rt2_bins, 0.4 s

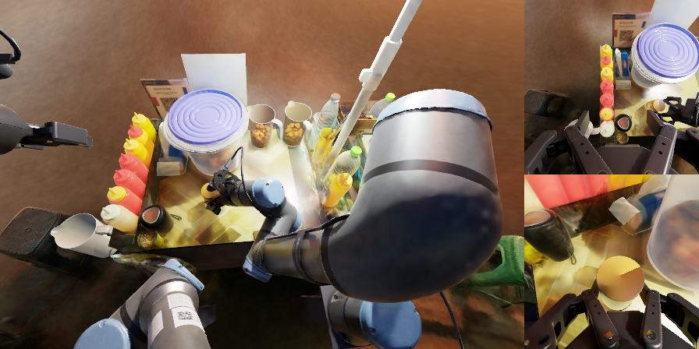R 399 121 66, 35 61 -71, 87 -50 0, 64. L 371 349 412, 49 -2 -87, -2 -100 2, 88. Camera 73 -6 752, 50 -8 -86, -9 -100 3

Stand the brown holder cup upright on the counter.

0 128 128 146 128 128 128 72 128 128 128 128 128 128 0
